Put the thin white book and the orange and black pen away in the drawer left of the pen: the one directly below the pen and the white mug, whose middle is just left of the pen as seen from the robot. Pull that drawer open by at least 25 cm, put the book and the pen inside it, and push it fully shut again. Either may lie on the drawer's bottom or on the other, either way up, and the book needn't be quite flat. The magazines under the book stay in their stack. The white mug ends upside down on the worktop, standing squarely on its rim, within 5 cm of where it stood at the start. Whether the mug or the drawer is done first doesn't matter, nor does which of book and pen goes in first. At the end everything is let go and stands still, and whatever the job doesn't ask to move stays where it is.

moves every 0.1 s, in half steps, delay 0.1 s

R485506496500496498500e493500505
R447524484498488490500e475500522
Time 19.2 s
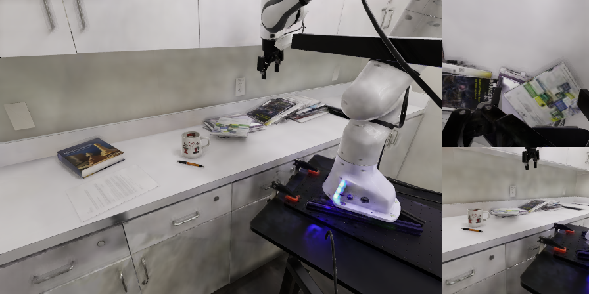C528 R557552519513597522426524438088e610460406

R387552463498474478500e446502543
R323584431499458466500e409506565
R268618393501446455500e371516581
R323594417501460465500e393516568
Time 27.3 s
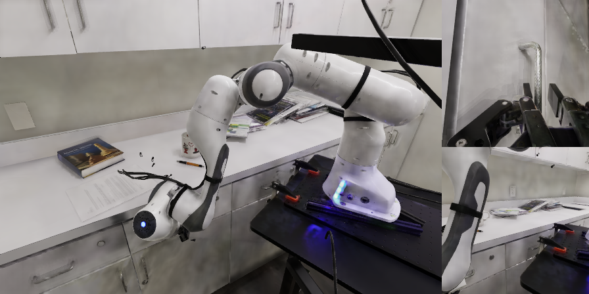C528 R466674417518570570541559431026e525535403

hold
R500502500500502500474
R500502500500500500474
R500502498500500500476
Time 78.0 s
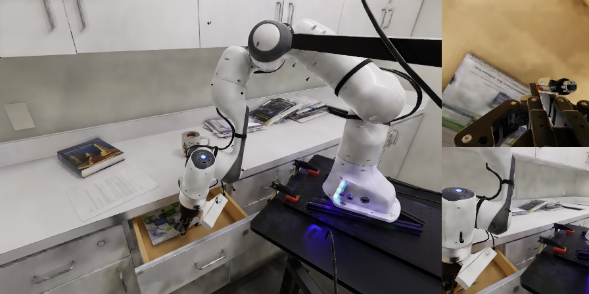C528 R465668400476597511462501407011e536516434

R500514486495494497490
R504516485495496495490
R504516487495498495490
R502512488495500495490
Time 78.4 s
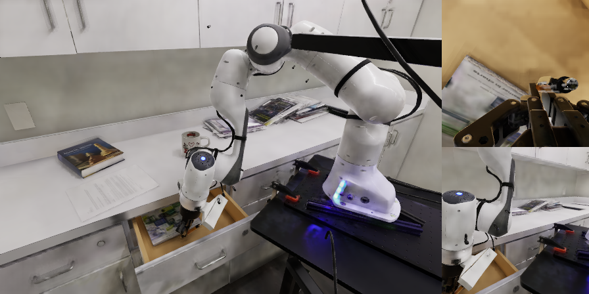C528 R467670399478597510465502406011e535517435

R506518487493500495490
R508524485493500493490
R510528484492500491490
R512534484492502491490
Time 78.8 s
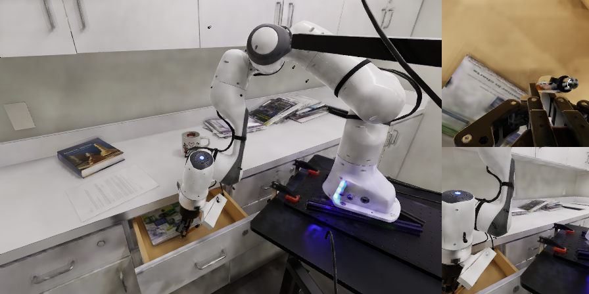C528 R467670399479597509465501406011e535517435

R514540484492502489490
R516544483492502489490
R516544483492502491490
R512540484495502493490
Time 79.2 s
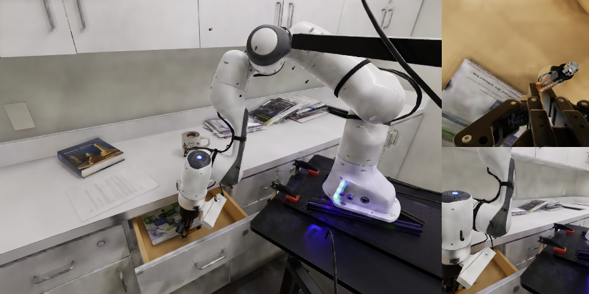C528 R468671399482598508465501406012e535518435

R506532487495502495490
R502526488495502497490
R498520490
R494516491
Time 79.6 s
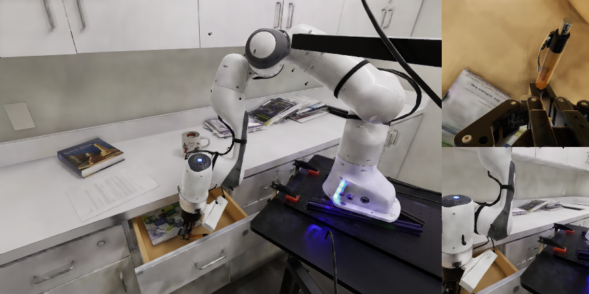C528 R469674398484598507465501406011e535520436

R494514491
R494514491
R494512491
R494518491
R494524491
R492528491
R492532491
R492526491498502498514
R493518493
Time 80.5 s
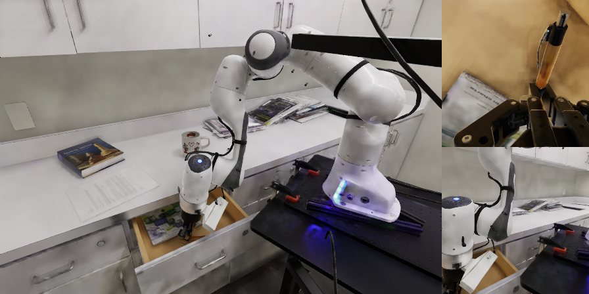C528 R470675398484598507465501406012e534521436

R493508493498500498513
R491498495498500500505
R488490498500500500508
R488488498500502502509
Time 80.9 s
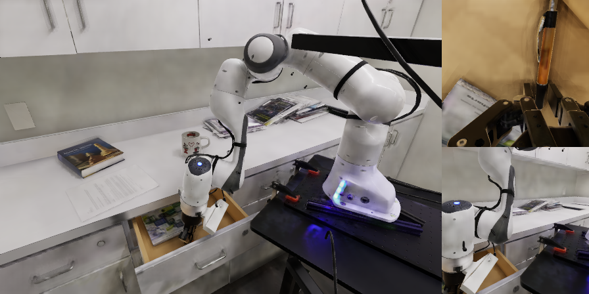C528 R470677398485599506465501406026e534523436

R487488496500502500507
R489488496
R489488496
R489488496
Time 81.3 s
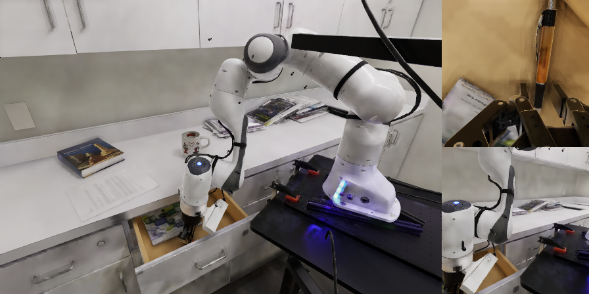C528 R470677398485599506465500406033e534523436

R489488498
R494490499
R498494502
R501496506
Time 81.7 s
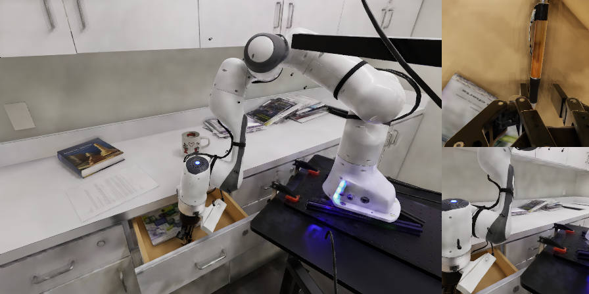C528 R468676397485599506464500407033e534523436

R506462501
R510428496500504500500
R523404492501514496493
R538392494503524493493
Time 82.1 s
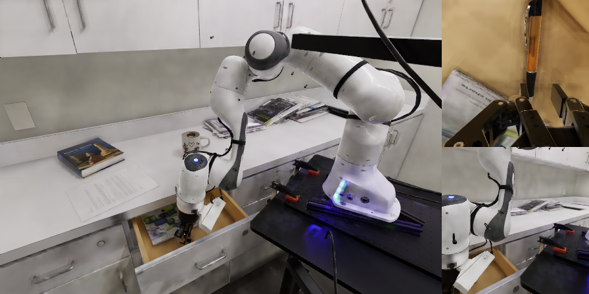C528 R467670395485599505462498408031e536519437

R552392494504532489485
R562396494506540487491
R566402494506546487484
R566406494506550487492
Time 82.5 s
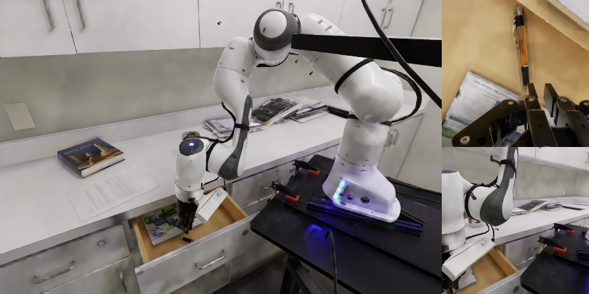C528 R473656393493600507447502415015e540507436

R567414485506550487485
R565420477506550489492
R564438459507546491493
R564454445507540493500
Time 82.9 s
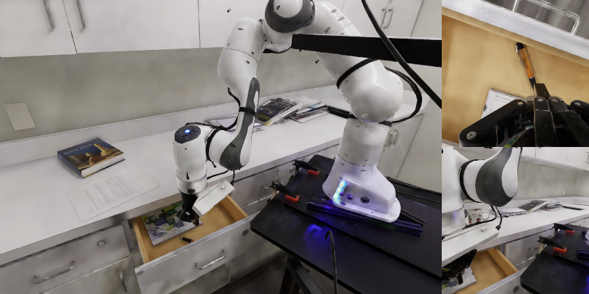C528 R481645388503600508430508429000e544498433

R553470449506532497500
R547482442506528497500
R544488436506528499500
R544490430506528499500
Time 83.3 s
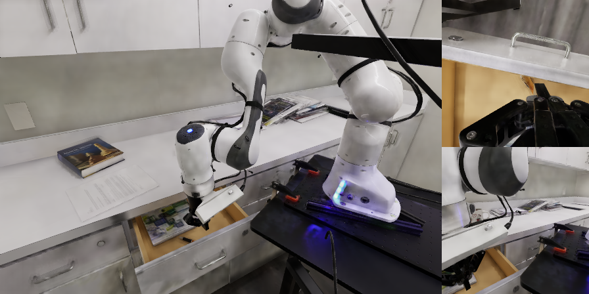C528 R490643379509599508422512439000e545494429

R538510435506526499500
R531530442506524501500
R517558465504518501500
R505584481502514502500
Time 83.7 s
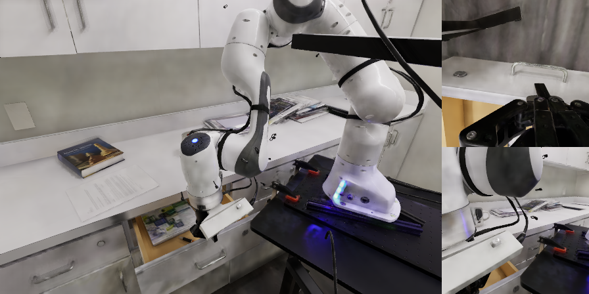C528 R497645370512599510417515446000e543495424

R492586489501510504500
R466570516499508506500
R447548539497506507500
R433528559501504508500
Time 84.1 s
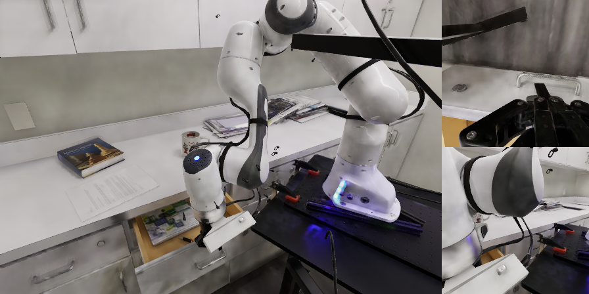C528 R498654373514598512416518449000e539500423

R427518573503500508500
R440514556505500507500
R434512571515496508500
R428512584527494506500
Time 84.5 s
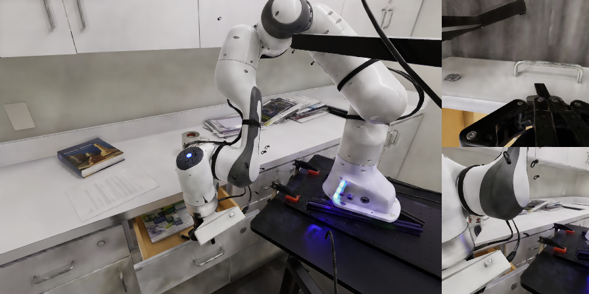C528 R492655380514598513415518450000e538502424

R427510589531490505500
R422510598537490504500
R421510602539488506500
R422508598539488506500
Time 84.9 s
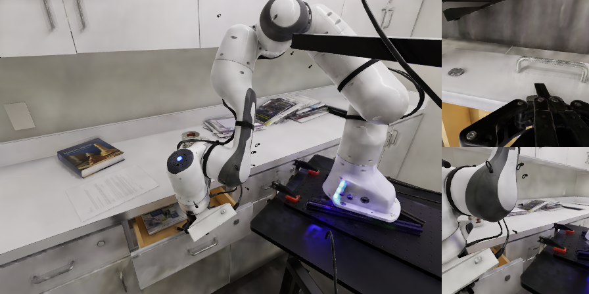C528 R486655391514595527417526450000e537503422

R421508600539488506500
R419508602541488504500
R420508596539488504500
R420508596535488504500
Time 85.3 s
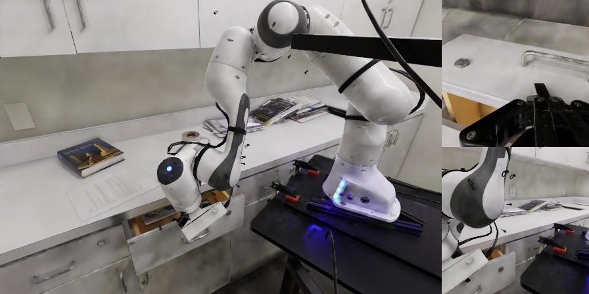C528 R479656404514589544420536452000e535506418

R423506591531490505500
R429506578525490506500
R434506569519492507500
R440506558513494508500
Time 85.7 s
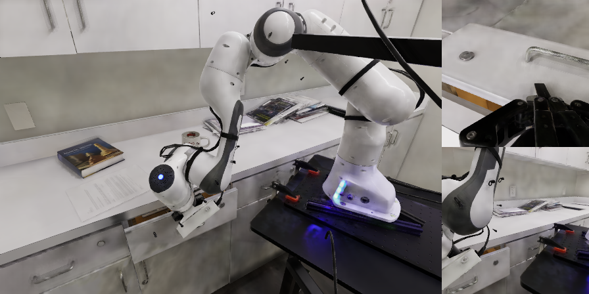C528 R473656414513583554421542454000e533509416

R445506549509494507500
R453506538507494507500
R455506534507494507500
R458506531505494507500
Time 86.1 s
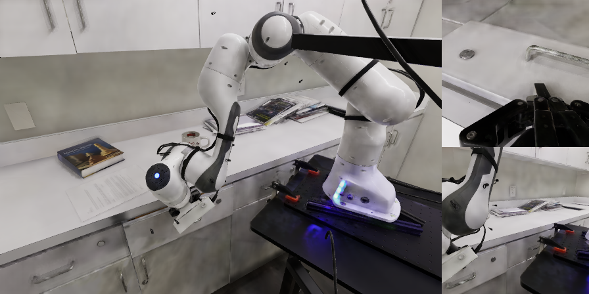C528 R470656418512583555421542455000e532510416

R458506531505494505500
R459506533505494505500
R457506535505496507500
R457506537505496507500
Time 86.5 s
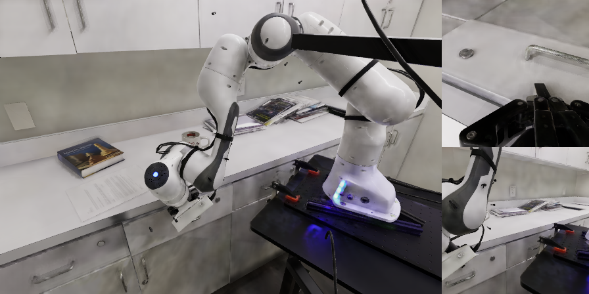C528 R469656420512582555422542455000e532511417

R461506533505496507500
R464506528505494505500
R467506521505494505500
R469506519505494507500
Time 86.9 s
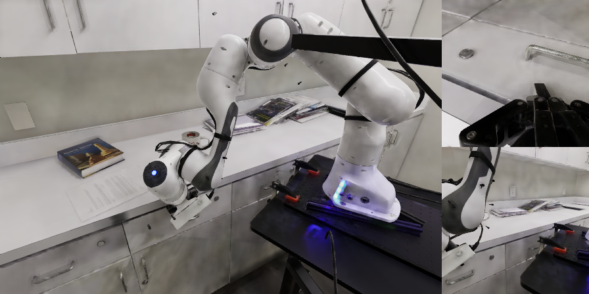C528 R468656422513582555422542455000e532511417

R469506519505496507500
R469506519505496507500
R469506519505496507500
R469506519505496507500
R485500494503494508500
R499496468503492508500
R506494461503492508500
R515458455497484509517
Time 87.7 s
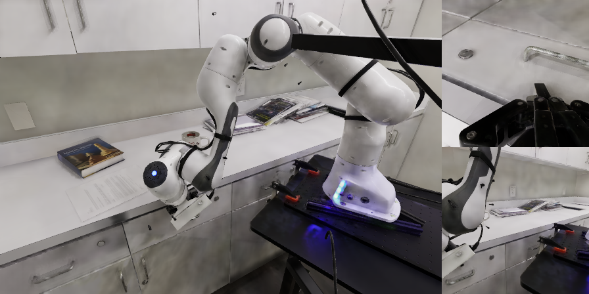C528 R469656419512583555423542453000e533510417

R520418460492476511517
R521378478484470517532
R526352496480464517523
R535346529478462516520
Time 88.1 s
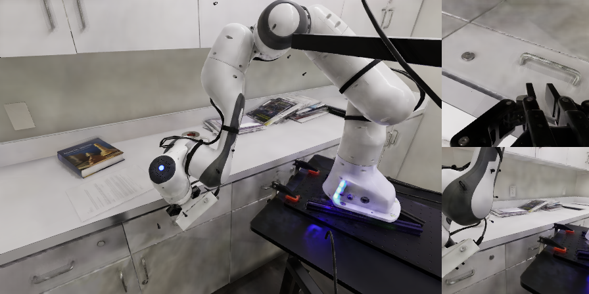C528 R470645413503586550427537442029e539500418

R545352552480462513510
R551368575482466511500
R555380588483468511500
R554388597483470511500
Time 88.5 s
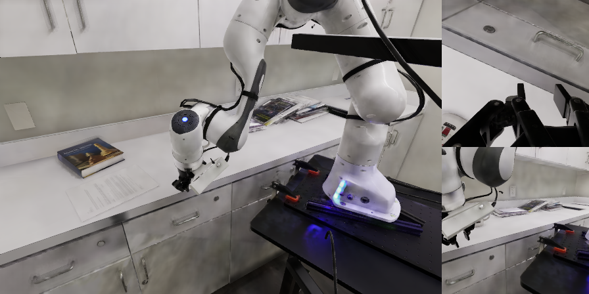C528 R474626423492591541436527428039e555481423

R552392599483470509500
R550392599483472509500
R546390598485472510500
R538402587488474512500
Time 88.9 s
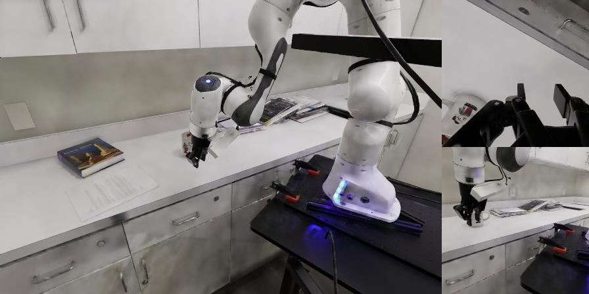C528 R481612440486594530446518418039e572470424

R535416577492474513500
R528432562494478513500
R526444561495476517500
R522450563495474519500
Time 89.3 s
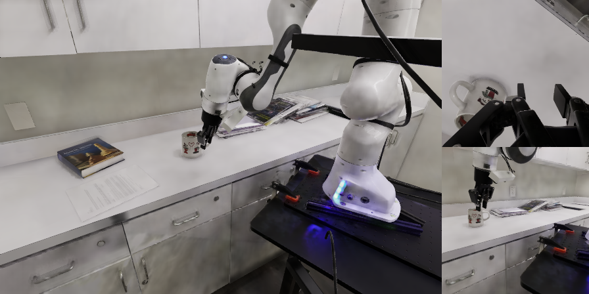C528 R486603453479595523455512411039e582465422

R517458558497478519500
R518466562499478520500
R509474543501482518500
R507478541501482518500
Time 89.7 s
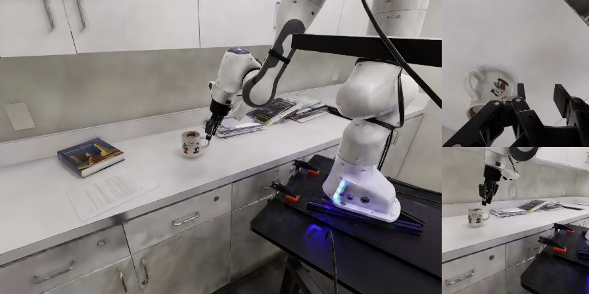C528 R490600463471594517464506407039e587464421

R504478536503484518500
R500478536505486515500
R505484556505482521500
R508490574504476528500
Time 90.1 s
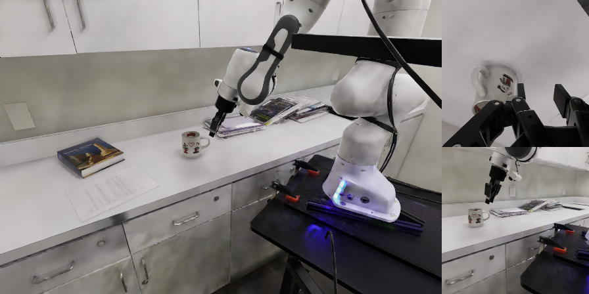C528 R493599468465593514471504404039e590464424

R503494570502478528500e559528616
R499500581500476536500e584550659
R491504582499472543500
R482502566496474541500
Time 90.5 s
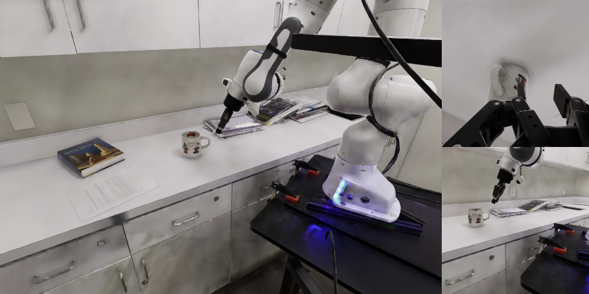C528 R500601479457589511483504402039e598468436

R477504569495474543500
R474504577495472547500
R471500570496478541500
R471518572497480545500
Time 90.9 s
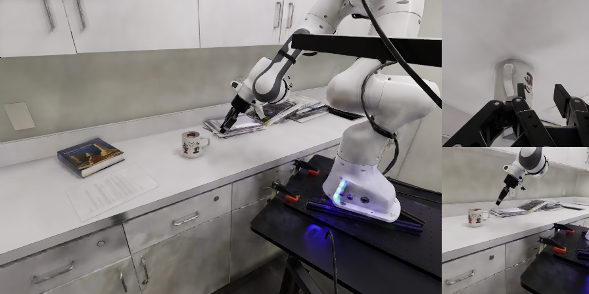C528 R502604488443582503496501400039e613479455

R470532566497480545500
R468530552498484539500
R464536538497490535500
R462536526497496531500
